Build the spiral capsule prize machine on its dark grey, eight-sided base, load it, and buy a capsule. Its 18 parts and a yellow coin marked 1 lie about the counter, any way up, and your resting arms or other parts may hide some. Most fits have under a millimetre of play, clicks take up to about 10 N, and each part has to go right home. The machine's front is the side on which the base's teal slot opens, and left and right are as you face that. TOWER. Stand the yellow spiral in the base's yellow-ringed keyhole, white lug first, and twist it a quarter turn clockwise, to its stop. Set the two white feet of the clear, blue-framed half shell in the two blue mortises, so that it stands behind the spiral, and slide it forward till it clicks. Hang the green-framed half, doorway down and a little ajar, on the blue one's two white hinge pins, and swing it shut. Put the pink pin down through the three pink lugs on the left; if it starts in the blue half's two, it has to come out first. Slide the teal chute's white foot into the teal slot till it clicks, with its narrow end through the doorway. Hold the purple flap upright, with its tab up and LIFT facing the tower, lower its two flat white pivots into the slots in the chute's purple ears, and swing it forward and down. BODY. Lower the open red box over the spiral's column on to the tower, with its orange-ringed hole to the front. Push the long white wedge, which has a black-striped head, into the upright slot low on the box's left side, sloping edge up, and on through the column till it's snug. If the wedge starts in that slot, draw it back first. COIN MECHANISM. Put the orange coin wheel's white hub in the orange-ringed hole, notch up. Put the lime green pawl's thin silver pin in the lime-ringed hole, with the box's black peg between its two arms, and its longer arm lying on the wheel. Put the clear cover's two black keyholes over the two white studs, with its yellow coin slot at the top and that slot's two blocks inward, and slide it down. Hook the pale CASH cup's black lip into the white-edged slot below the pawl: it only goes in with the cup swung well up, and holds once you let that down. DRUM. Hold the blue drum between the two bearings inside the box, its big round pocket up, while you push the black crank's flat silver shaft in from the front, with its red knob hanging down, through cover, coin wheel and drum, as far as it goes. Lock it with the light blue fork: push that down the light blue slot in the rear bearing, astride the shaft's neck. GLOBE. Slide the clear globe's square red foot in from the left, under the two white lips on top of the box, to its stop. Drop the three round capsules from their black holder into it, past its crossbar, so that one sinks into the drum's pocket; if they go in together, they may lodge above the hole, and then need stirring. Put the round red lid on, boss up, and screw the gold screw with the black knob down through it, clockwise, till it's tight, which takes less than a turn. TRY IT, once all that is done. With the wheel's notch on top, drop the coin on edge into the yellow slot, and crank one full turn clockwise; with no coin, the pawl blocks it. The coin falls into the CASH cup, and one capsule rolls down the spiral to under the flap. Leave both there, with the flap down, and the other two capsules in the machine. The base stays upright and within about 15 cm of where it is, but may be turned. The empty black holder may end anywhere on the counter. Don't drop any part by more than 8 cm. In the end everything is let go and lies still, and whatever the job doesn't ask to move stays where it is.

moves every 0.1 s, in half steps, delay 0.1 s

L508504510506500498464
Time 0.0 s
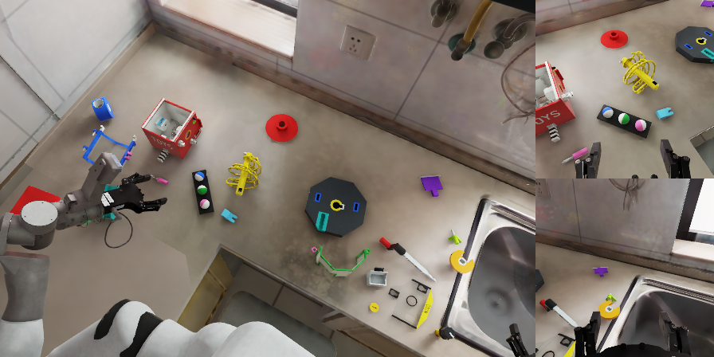C566 R635700257513524596599497487070e560723167 L430706338565558549561499421071e381689226

L517508520511498496464
L545522529520496491475
L569532536527494485493
L596540530528490476500
L607542524529486472500
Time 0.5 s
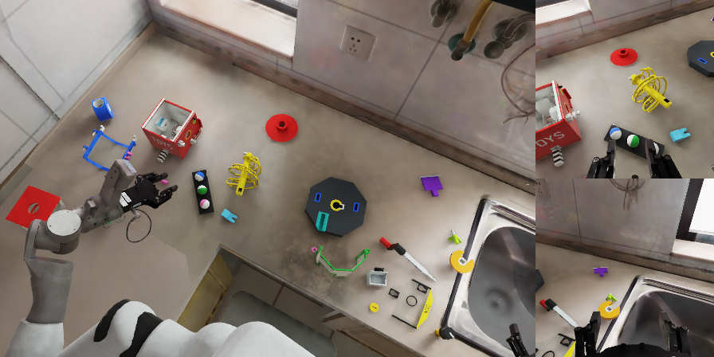C566 R635700257513524596599497487070e560723167 L439711345565545562566508425035e387697224

L618540506523482467500
L618538495517478463500
L613542478509470457500
L605552468500464456500
L586564461486460463500e576500450
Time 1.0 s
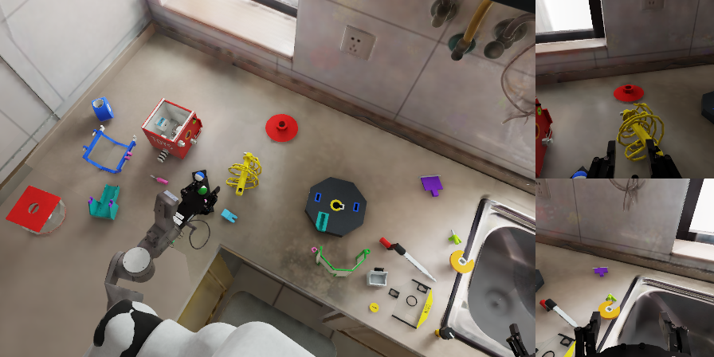C566 R635700257513524596599497487070e560723167 L467723345553513584585497447035e411710212

L569576461476458466500e556494465
L548576474474466479500
L532572494473470488500
L514540512483480493500e516528524
L512520517490492495500e481528538
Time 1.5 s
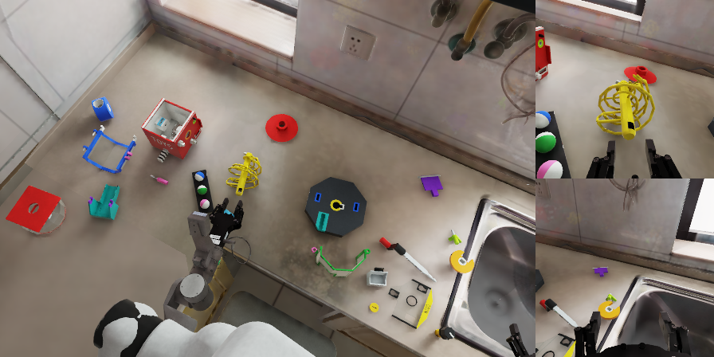C566 R635700257513524596599497487070e560723167 L475740342528524593594474479035e425712206

L508506512
L506500504
hold
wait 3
L504506518
L509512535
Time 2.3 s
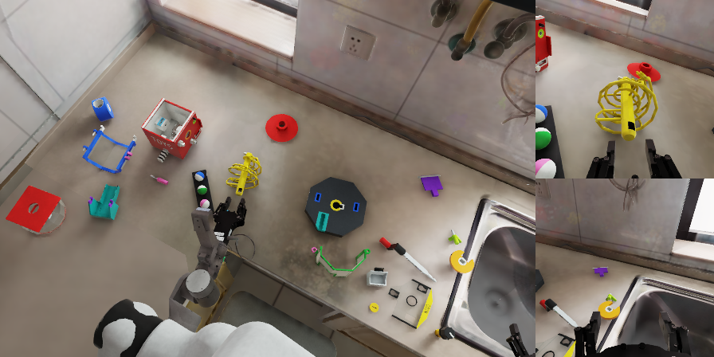C566 R635700257513524596599497487070e560723167 L477741344528525593594474479035e423716212

L507510542e480534555
L509508539e469530561
L511506534
L512506530
L506502519e485512532
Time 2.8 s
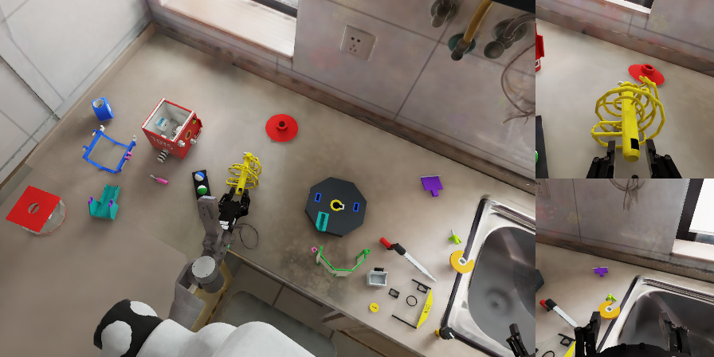C566 R635700257513524596599497487070e560723167 L479744353528525593594474479035e420722221

L501498508e480504521
L503498501503500501465
L502500499500500500465
L500500500500500500477
L500500500500500500481
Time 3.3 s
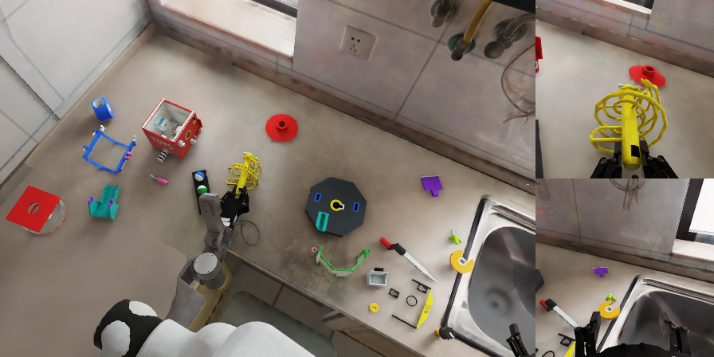C566 R635700257513524596599497487070e560723167 L479744354527525593594474479020e419723224

L500500500500500500481
L500500500500500500481
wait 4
L500494500
L500488500
L500470500e476498516
L498456501e471498522
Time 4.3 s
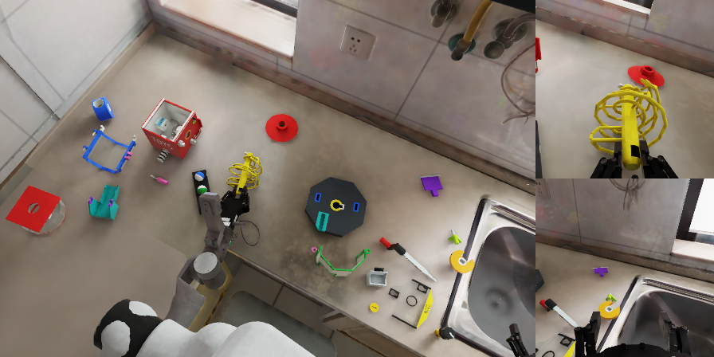C566 R635700257513524596599497487070e560723167 L479742354527526593594474480020e418723226

L508436504504506505490
L511426507504512511490
L526426523506526525490
L540430538508538537490
L551440546509544541490
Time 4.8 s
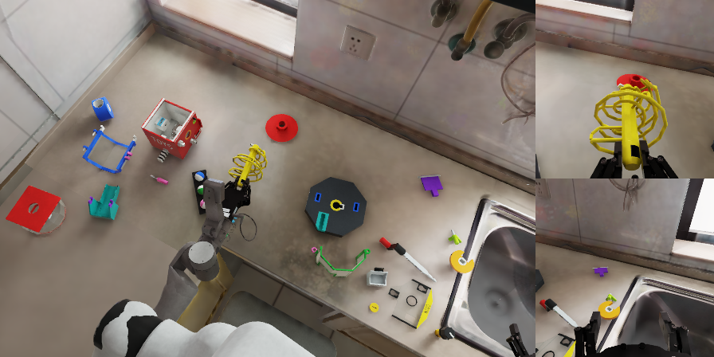C566 R635700257513524596599497487070e560723167 L485729357539531587592491462020e410723239

L554448548510544543490
L558460542510544543490
L559462540510544543490
L561468533508544544490
L560468529510544543490
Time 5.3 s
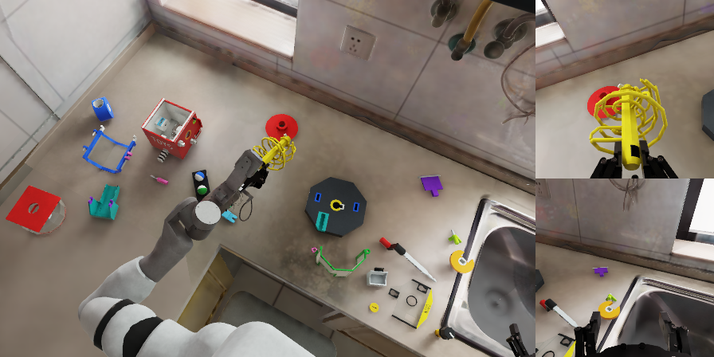C566 R635700257513524596599497487070e560723167 L498722365555544571570522432020e403719271

L562472522510546543490
L559474521511544545490
L557474515511542545490
L558472510511544545490
L558472504509544546490e547390598
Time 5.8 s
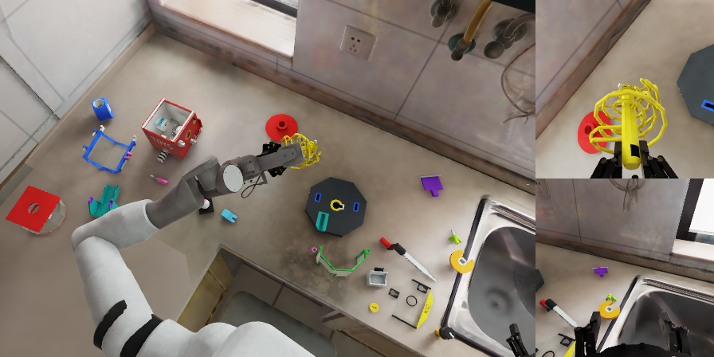C566 R635700257513524596599497487070e560723167 L514719367559564550524545414020e404698304

L556470503510542543490
L557470494510544543490
L559474487508544544490
L560474483508544544490
L558476477508544544490
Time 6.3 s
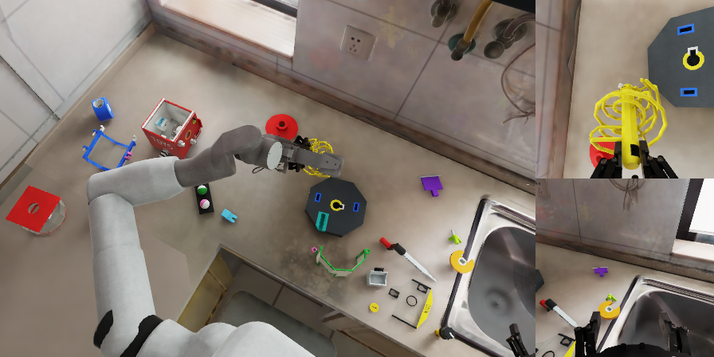C566 R635700257513524596599497487070e560723167 L527715364545583532469548418020e420674322

L555480469508544544490
L553482468508544544490
L551486462508544544490e606414501
L550488459507544542490e608390483
L544494454510544543490
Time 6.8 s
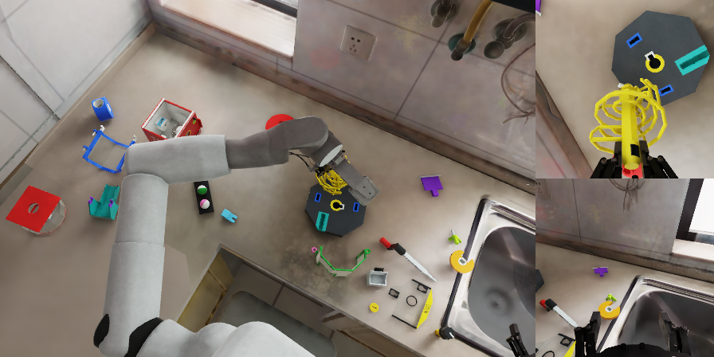C566 R635700257513524596599497487070e560723167 L541712353521595521424529442020e446654326

L538498460512542544490
L528512463509536539490e606420444
L520520477509530533490
L508522493507520523490
L504524494504512513490
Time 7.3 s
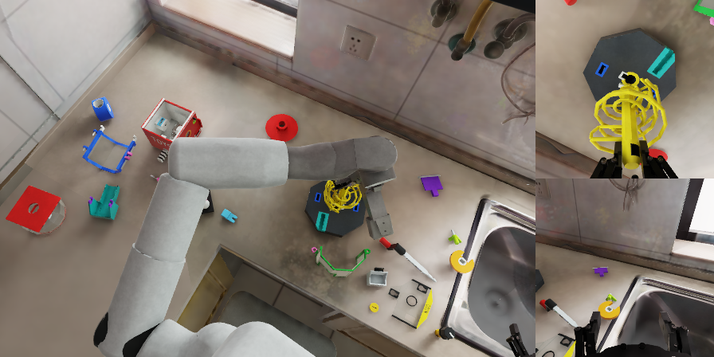C566 R635700257513524596599497487070e560723167 L549716343495597524404502474020e470635316

L500514500502506506490e517488486
L500506500e509488489
L498496507
hold
hold
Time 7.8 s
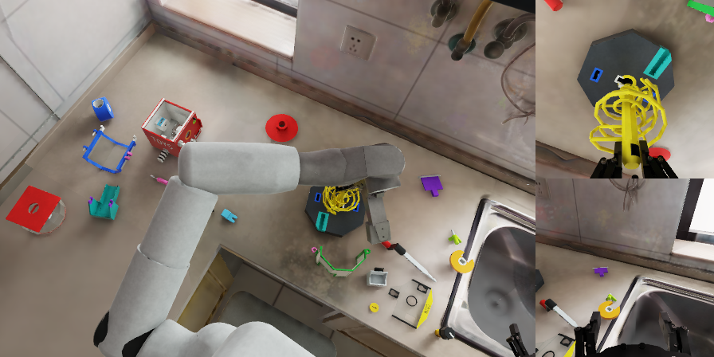C566 R635700257513524596599497487070e560723167 L549718343493597525403499476020e474634314

hold
L500502500
L500506500
L500508500
L498508501500498500490e506484487
L498510501e508480485
L497504505
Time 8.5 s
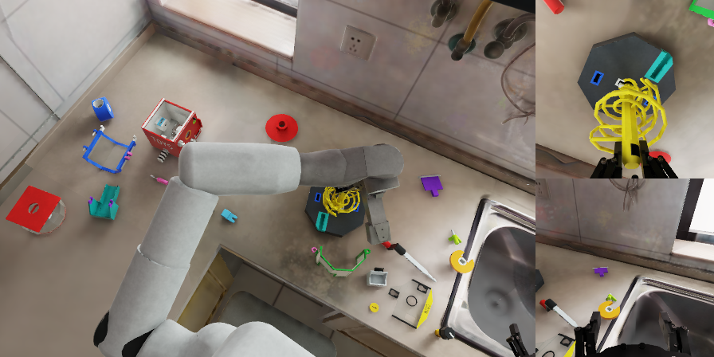C566 R635700257513524596599497487070e560723167 L549719343494597524403500475020e474633313

L499504503
L500504500
L499506498
L499508498e504490492
L500510500499498498490e504490492
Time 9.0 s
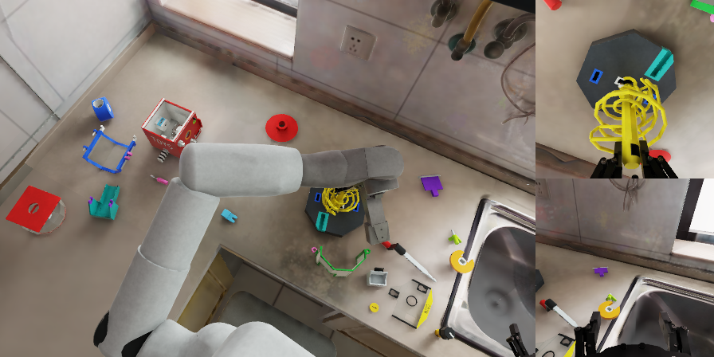C566 R635700257513524596599497487070e560723167 L549720343494597525403500475020e475632312

L497506503
L498506501
L498506501
L501506502
L500508500
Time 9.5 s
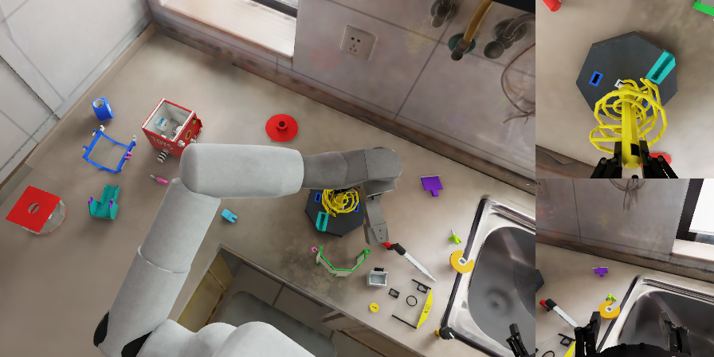C566 R635700257513524596599497487070e560723167 L548721343494597525403501475020e475631311

L500508500
L500510500
L500510500
L500510500
L500506500
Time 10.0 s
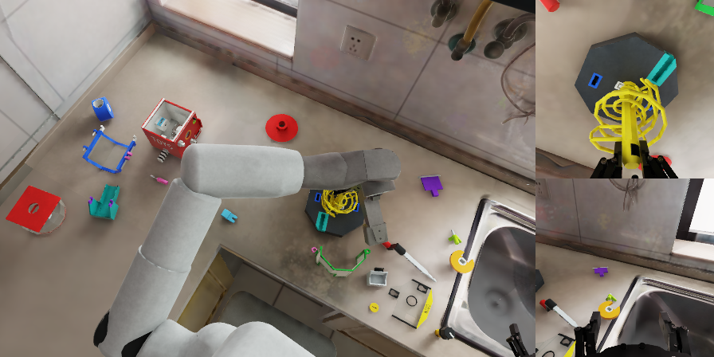C566 R635700257513524596599497487070e560723167 L548723343494597525403501474020e476631311

L500506500
L500508500
L500510500
L499510498
L499508498
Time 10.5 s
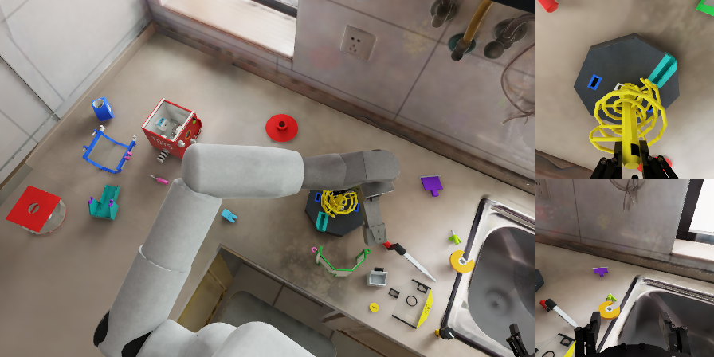C566 R635700257513524596599497487070e560723167 L548724343494597525403501474020e476632312

L499508498
L500506500
L500504500
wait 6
L500502500500520500490
L503500501500540500490
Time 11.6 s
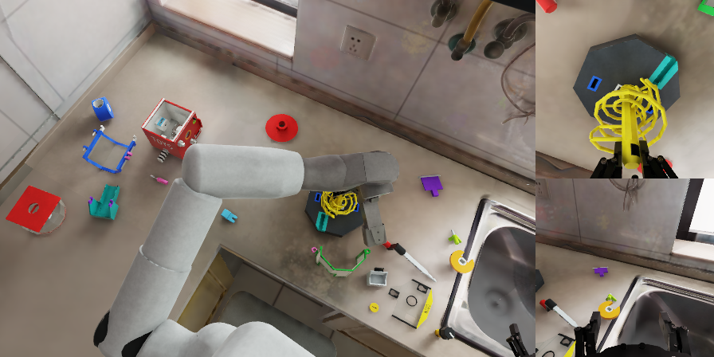C566 R635700257513524596599497487070e560723167 L549725343495597525402500480020e475632312

L502500499500548500490
L500500500500550500490
L500500500500550500490
L500500500498550501490e468508519
L500500500498550501490e467514521
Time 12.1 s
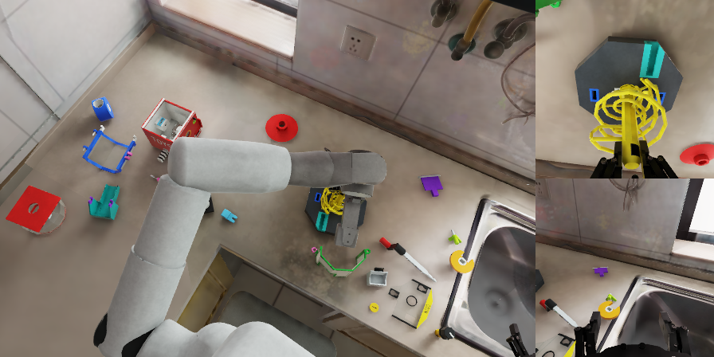C566 R635700257513524596599497487070e560723167 L549725343505597525402500522020e470630314

L500500500497548499490
L499500498499548498490
L499500498499550498490
L501500497498550501490e477522518
L499500498498548501490e477530520
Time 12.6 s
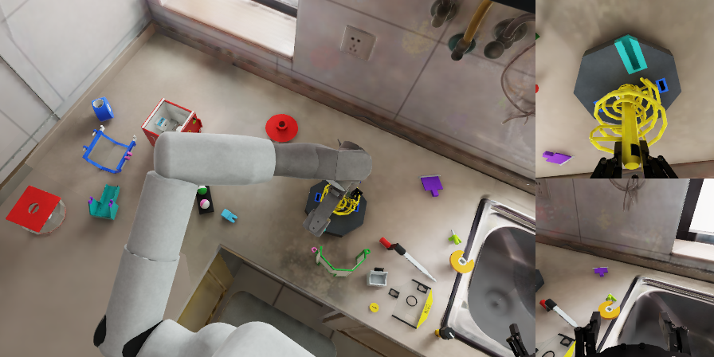C566 R635700257513524596599497487070e560723167 L550725343516597520423500564020e464633318

L501500497497548499490
L499500498497548499490
L499500498498550501490
L499500498498548501490
L501500497497548499490
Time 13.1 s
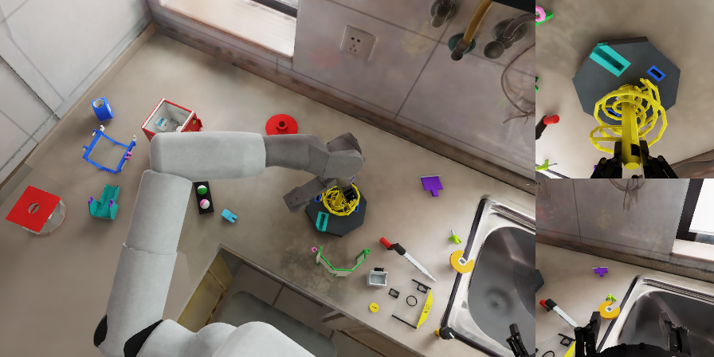C566 R635700257513524596599497487070e560723167 L550725342523597510465499594020e460640322

L499500498497548499490
L500500500497528499490e505492496
L500500500498508501490e506482494
hold
hold
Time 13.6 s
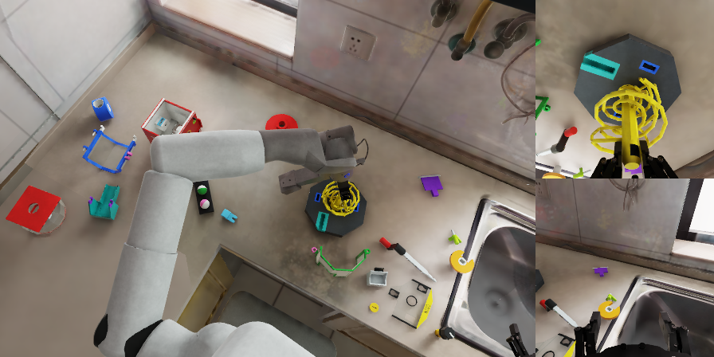C566 R635700257513524596599497487070e560723167 L550725342525597503485501599020e459642322

hold
hold
L500500500500500500514
L500500500500500500512
L500500500500500500510
hold
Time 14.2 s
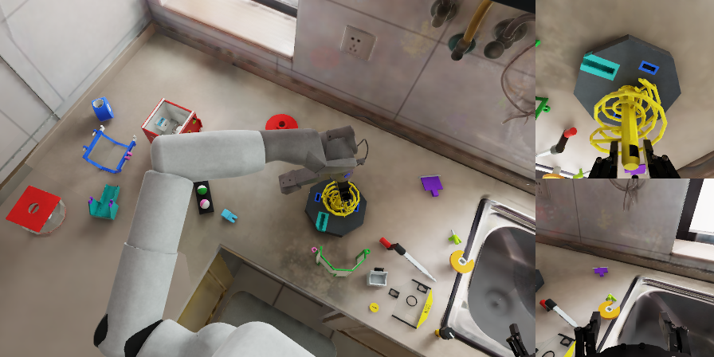C566 R635700257513524596599497487070e560723167 L550725342525597503485501599030e460642322

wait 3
L500494500
L497488499
L493472498
L491460499e495450485
L484446503494496494500e480442483
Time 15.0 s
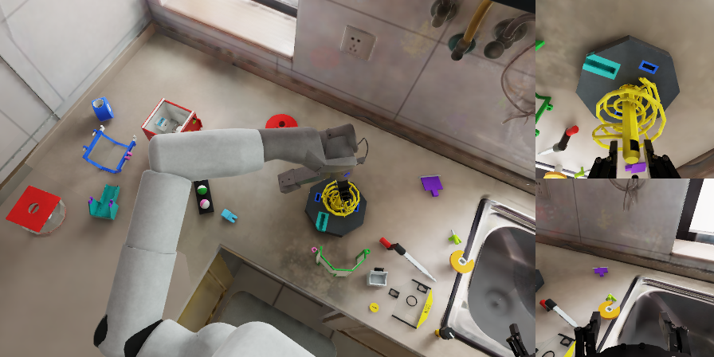C566 R635700257513524596599497487070e560723167 L549721341525597502485502599031e456639322

L475440513491492490500
L453450530477482476491
L437462540468474466491
L418480552463466464494e368522509
L416490546463464464500e374530499
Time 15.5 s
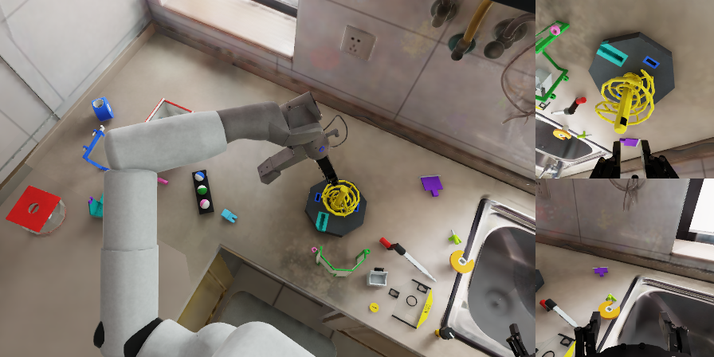C566 R635700257513524596599497487070e560723167 L540710346544589489474524593023e441635322

L405500552466460467500
L406502548467458469500
L403508544467456471500
L403510544470456472500
L400512541470454474500
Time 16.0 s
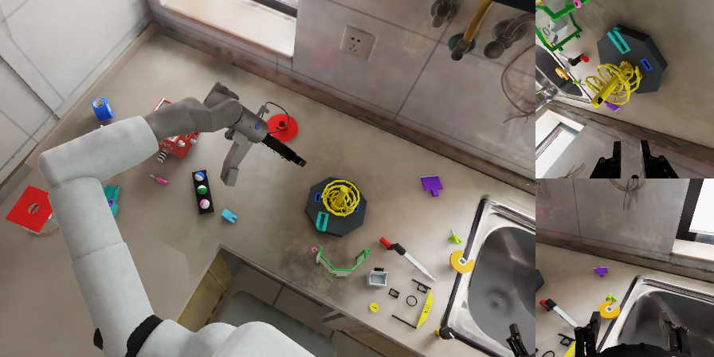C566 R635700257513524596599497487070e560723167 L516708359574566488456562565022e409646317

L399514539469450476500
L398514536470450478500e407554436
L399514533472450480500e416552431
L401512530473448482500
L400512529472448484500
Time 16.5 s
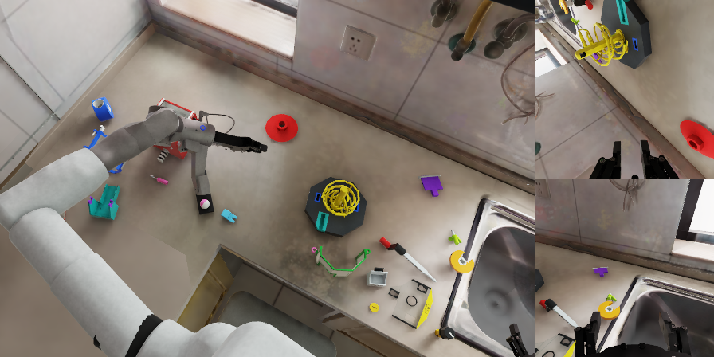C566 R635700257513524596599497487070e560723167 L491711369587549510450584524022e387658302

L399514525472448484500
L399514525472448486500
L397514521471448488500
L399512518471448488500
L398508517472448490500
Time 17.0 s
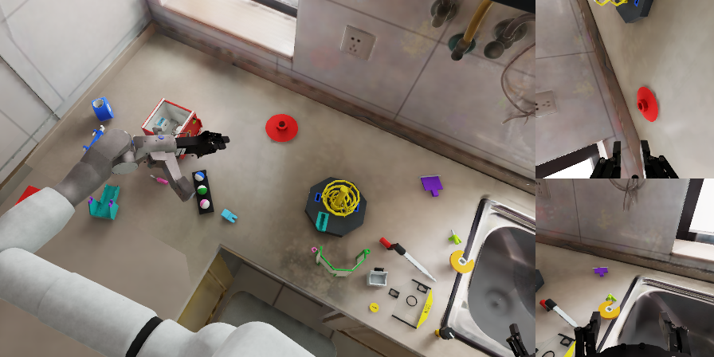C566 R635700257513524596599497487070e560723167 L466714375581545538461589478022e375664282

L398508517472448490500e477494430
L397508515472448490500e481482437
L393520508469448495500
L392518504468448494500
L396512505470448491500
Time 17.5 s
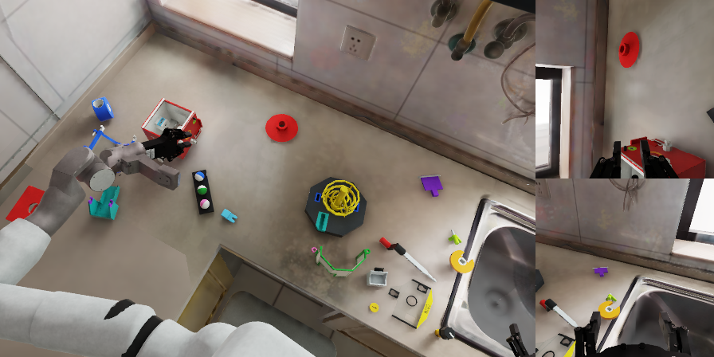C566 R635700257513524596599497487070e560723167 L442716379563552558484582444022e370664267

L394510505470448491500e495478459
L394510503470450493500e496472470
L388516499468450494500
L389514496470450491500
L387512497471450488500
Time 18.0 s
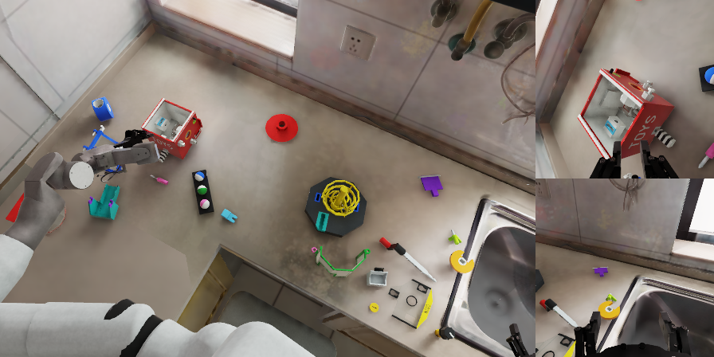C566 R635700257513524596599497487070e560723167 L413720380537566565526560424022e369661258

L387510495470450487500e500478494
L382510494470450487500e500474500
L379516491468450487500
L382518488472450484500
L385518489475450481500
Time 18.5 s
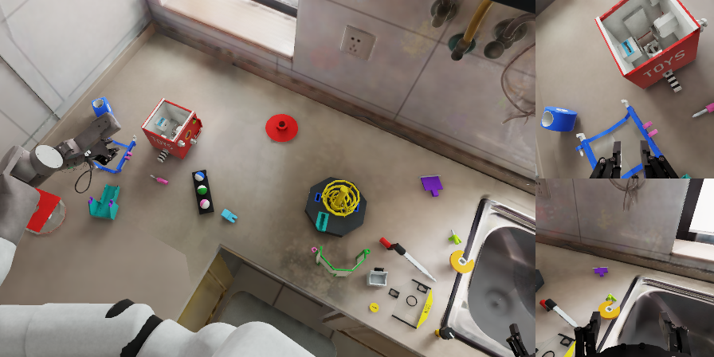C566 R635700257513524596599497487070e560723167 L387724377521579558562535430022e369658258

L386522487476450478500
L391524487475450476500e503490528
L413530493480456477500e503492535
L430536498484464482500
L461534502489476487500
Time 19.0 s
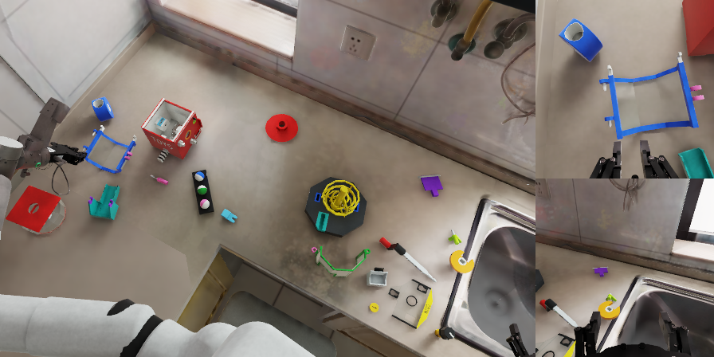C566 R635700257513524596599497487070e560723167 L362731375516586548592505461022e370658264

L483526506495484491500
L495514504497492497500
L496506499
hold
hold
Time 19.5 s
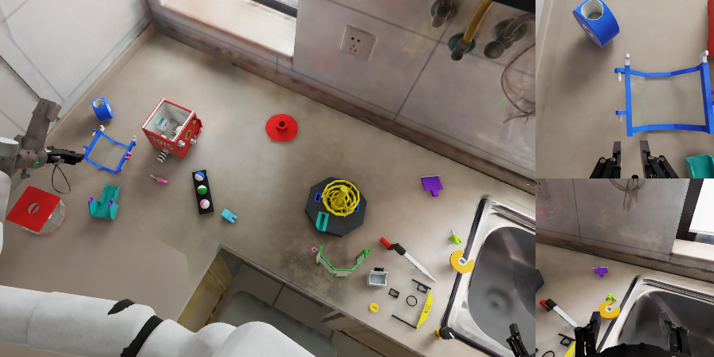C566 R635700257513524596599497487070e560723167 L360734376516587547594500467022e370659268

hold
L502516506
L504532513
L508538516
L507536515502502499500
L505530515
L502530514
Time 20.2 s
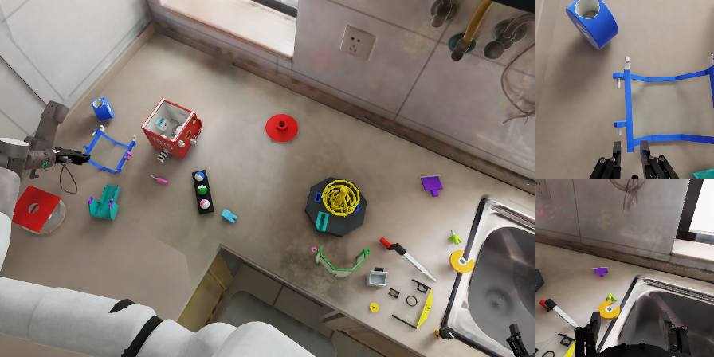C566 R635700257513524596599497487070e560723167 L361741379516587547594501466022e371660271

L503516510
L501506502
L500500500500498500478
L500500500500498500478
L500500500500500500488
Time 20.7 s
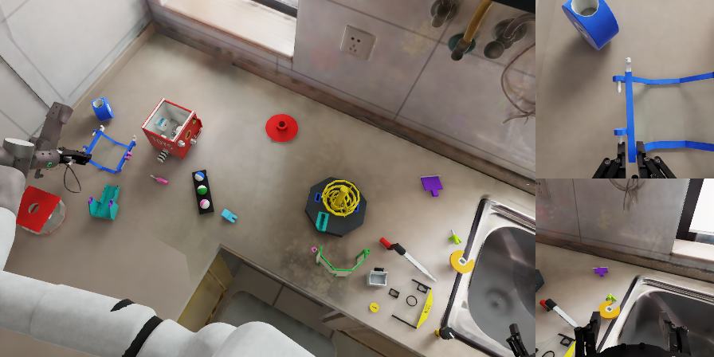C566 R635700257513524596599497487070e560723167 L361744380516587547594501467010e371660274

L499500498500500500493
L499500498500500500493
L500500500500500500493
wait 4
R497490509504496499500 L500494500
R494480521508490498500 L500488500
R483458545513480494460e542482493 L500470500
R477440564518472490460e559476493 L501456502
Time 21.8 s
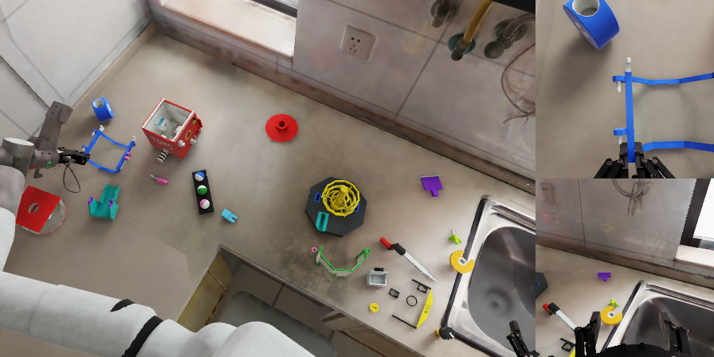C566 R633695262507517598600495494059e565722169 L361742380516587547594501467008e371660273

R466432576519468487460 L506440504504506501493
R464424581521468487478 L511430503508514504493
R453416581522466482490e574472526 L541422503514534510493
R450414578522466482500e577462523 L570420502518550515493
R445420571518466479500 L597430500520556517493
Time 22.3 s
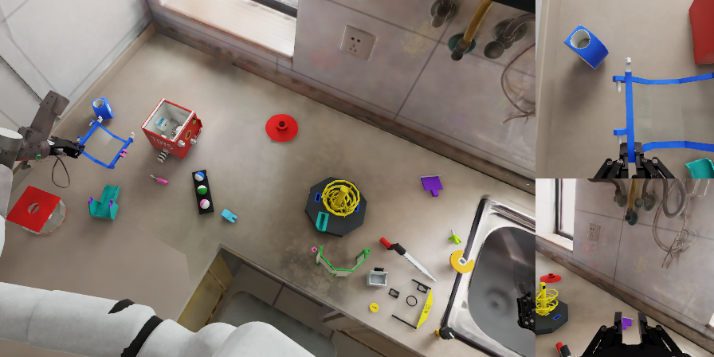C566 R622676281479500598596481521018e581716174 L368726380520585549584511447008e370658267

R442418567520464479500 L604438495522556516493e496472470
R434416562522464476500 L612448489521558514493e500470475
R428416557520464472500e574442541 L612456482520558515493
R419416550520464470500e573432537 L615462479520556515493
R420424545517466467500 L618462480521556512493
